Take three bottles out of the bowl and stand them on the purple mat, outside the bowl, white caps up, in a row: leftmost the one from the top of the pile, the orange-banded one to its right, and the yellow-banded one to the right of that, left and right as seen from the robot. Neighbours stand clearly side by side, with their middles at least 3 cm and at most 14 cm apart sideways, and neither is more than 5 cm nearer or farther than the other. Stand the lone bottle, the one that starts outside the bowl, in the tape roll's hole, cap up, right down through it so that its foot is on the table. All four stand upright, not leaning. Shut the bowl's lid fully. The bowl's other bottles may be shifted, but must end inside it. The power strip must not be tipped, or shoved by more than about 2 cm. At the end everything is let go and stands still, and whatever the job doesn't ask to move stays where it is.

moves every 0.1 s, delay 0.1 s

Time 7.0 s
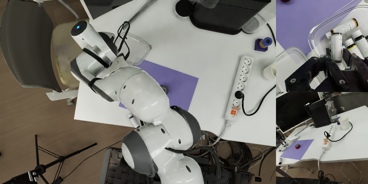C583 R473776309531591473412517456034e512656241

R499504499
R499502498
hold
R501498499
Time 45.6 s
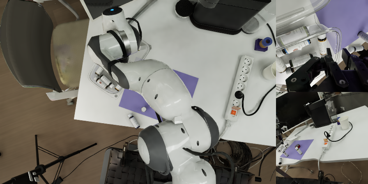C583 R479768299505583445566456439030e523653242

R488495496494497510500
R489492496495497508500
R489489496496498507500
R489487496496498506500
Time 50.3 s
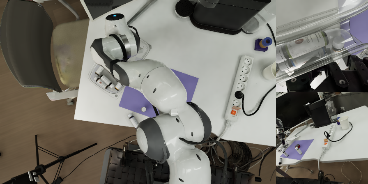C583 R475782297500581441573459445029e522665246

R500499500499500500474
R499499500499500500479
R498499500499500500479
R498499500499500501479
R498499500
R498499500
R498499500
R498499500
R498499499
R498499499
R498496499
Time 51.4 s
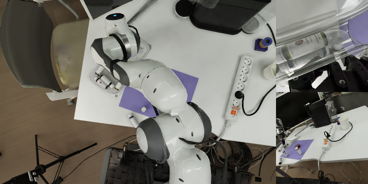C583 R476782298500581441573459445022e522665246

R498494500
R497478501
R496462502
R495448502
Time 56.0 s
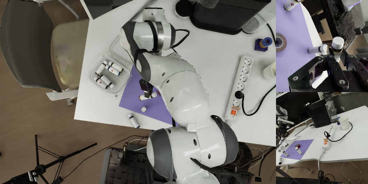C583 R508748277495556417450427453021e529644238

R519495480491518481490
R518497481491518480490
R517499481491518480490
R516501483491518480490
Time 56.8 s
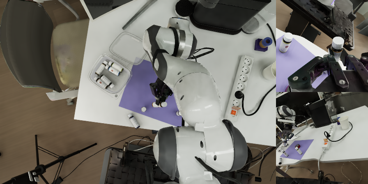C583 R520751268481548414414450491021e533642237

R509516490493518480490
R508519491493518480490
R506523493492518480490
R504526494492518480490
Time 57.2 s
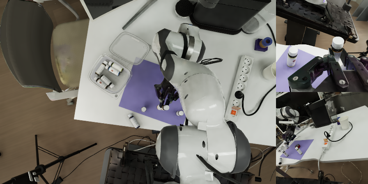C583 R523755266473547416406468512021e535643237

R502530496492518480490
R501533496491518481490
R499533497492514484490
R498530498494510488490
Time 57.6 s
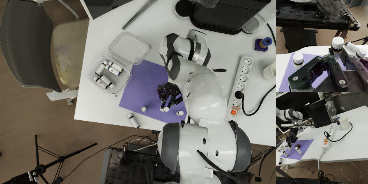C583 R525762264465547419406487533021e536645238

R497527500495506491490
R496522500496504494490
R496518501496502495490
R497516501497501496490
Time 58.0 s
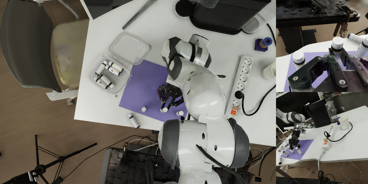C583 R525769264462548421409496541021e536648240

R497515501497500497490
R497515502497499498490
R497514502497499498490
R497514503498499498490
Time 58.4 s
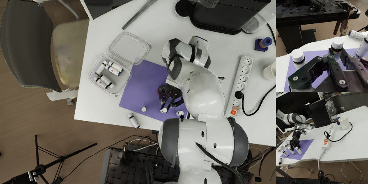C583 R525772263461548421410498543021e537649241

R497512503
R497509503498498499490
R497507503498498499490
R497506503498498499490
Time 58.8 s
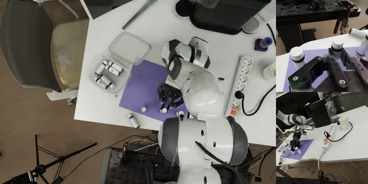C583 R525774263461548421410499544021e537650241

R497506503498498499490
R497506503498498499490
R497506503498498499490
R498504501498498500490
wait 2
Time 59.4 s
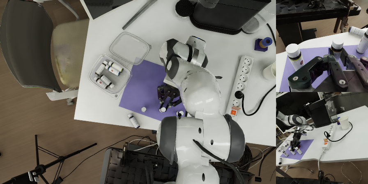C583 R524775264462548420410500543021e536652242

hold
hold
R502500499
R502500499
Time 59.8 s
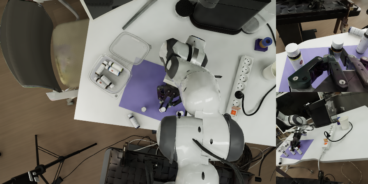C583 R524775264463547420409500542021e536653242

R502500499
R502500499
R502500499
hold
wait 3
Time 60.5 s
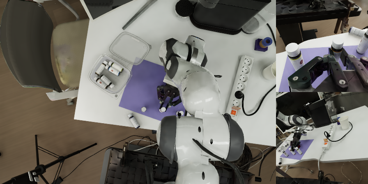C583 R524775264463547420409500542021e536653243

hold
hold
hold
hold
R499500500500500500522
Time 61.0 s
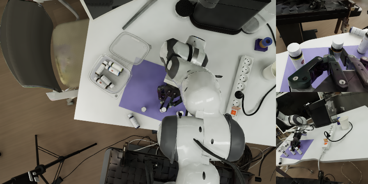C583 R525775264463546420409500542021e536653243

R499500500500500500522
R499500500500500500522
R499499501500500500512
R501478507
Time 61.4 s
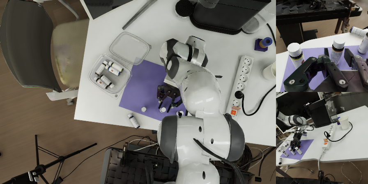C583 R525775264463546419409500542042e536653242

R503458512
R503452515500507499500
R502453515501515498500
R499463516501522497500
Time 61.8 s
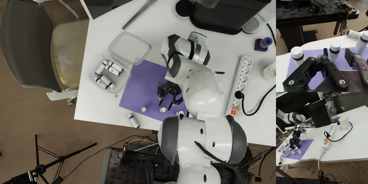C583 R526769267462547420410501543043e537651241

R495471515501527498500
R491479516500529498500
R487485519501529498500
R484491524502529497460
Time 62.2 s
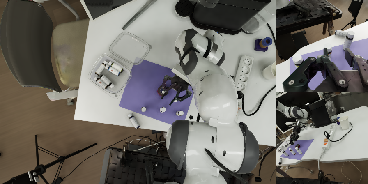C583 R526762273446549431422503563043e541645238

R483493528502529497460
R482496531502530496462
R482497533502530496472
R482500534501530496482
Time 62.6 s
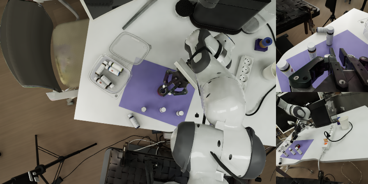C583 R522762283431551449442503581013e543643236

R482501535501530497493
R482503535501530497500
R482505535501530496500
R481506534501530496500
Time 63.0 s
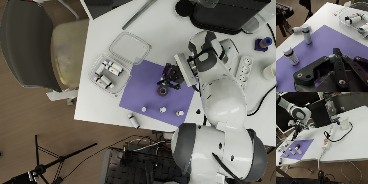C583 R518765294421554470467504594000e544642236

R480507533501530496500
R480508531501529496500
R482509528501529496500
R483510524500529496500
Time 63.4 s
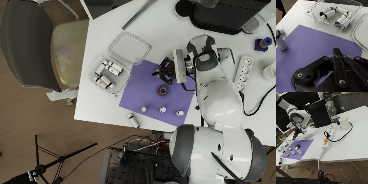C583 R512769306418557494494502600001e542641235

R485511521500529496500
R487511516500529495500
R489512512500529495500
R491511506500522496500
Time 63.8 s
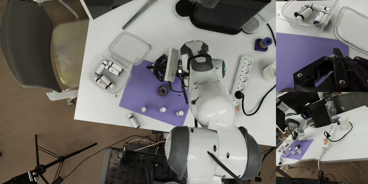C583 R507775314421559517522501598001e539640235

R493510501500514496500
R496509499501509497500
R499508500501506497500
R500509500501505497500
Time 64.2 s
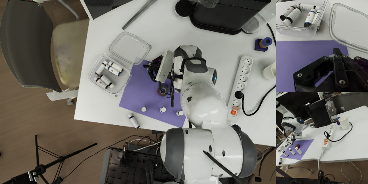C583 R503778316425560527535502594001e537640235

R500510500501504497500
R499511500501504498500
R498512501501504498500
R499512502502504497500
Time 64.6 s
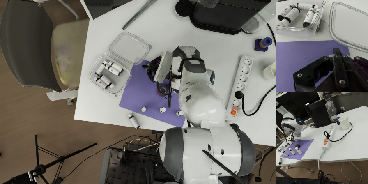C583 R502780316425560528537502593001e537641236

R501510502502503497500
R502507503502503497500
R503505503502502497500
R504504503502502498500
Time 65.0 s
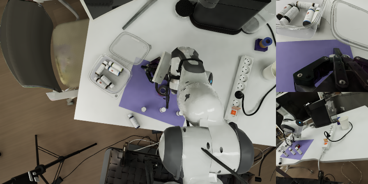C583 R501782316426560529538502592001e536642237

R503504503501502498500
R503504503501502498500
R503504502501502498500
R502503501
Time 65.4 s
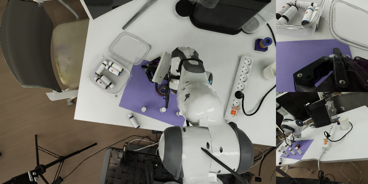C583 R502782317427561530539501592001e536642237

R502502500
hold
R502500500
hold
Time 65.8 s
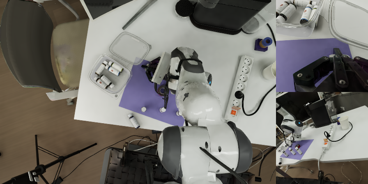C583 R502783317428561531540500592001e536642237

hold
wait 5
R492499506500499500500
R484499512500497500500
R481496517
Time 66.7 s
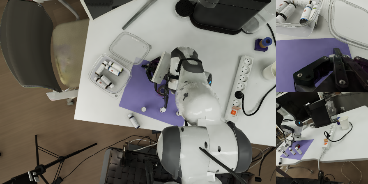C583 R501782318428561531539500592001e535642237

R480495520
R490488521
R500481521
R504468514497499499500
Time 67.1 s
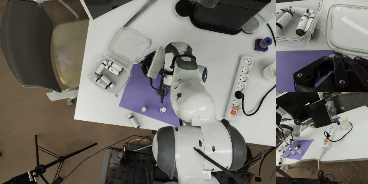C583 R496779324427560531538498593001e533642237

R505456506497499499500
R498448491497499500500
R491445478497499500500
R484453461496499500500
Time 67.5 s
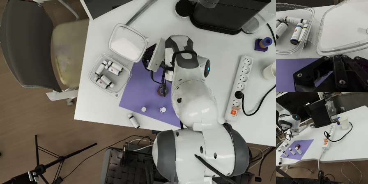C583 R497769329427560532538497592001e532638234

R478462451496499500500
R481474454496499499500
R480484454496500498500
R478491454497501498500
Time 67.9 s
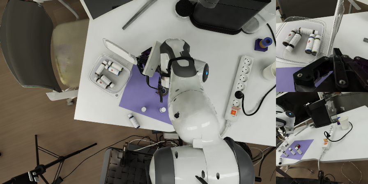C583 R491759320426561530536498593001e530629227

R480495459497501498500
R476497460497501495500
R473498461497500492500
R469498462497500490500
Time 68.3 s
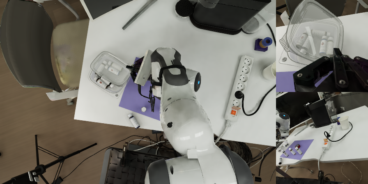C583 R483759310428563528537501593001e527624222

R468502461496500488500
R469506461495500486500
R473509464494501486500
R482506472495501489500
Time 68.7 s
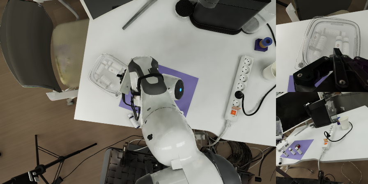C583 R473762301436573525536499593001e520622218

R487506478496502491500
R492506482496502493500
R493506485497502494500
R493506486497502495500
